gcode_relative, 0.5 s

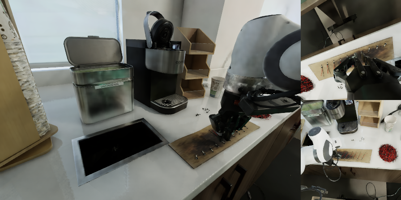R 407 72 41, 0 -1 -100, 40 92 -1, 23. Camera 262 484 331, 74 -53 -42, -56 -83 4

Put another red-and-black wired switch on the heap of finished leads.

G91 G1 X1.4 Y-5.5 Z-14.0 A0.0 B0.0 C0.0 S22.7
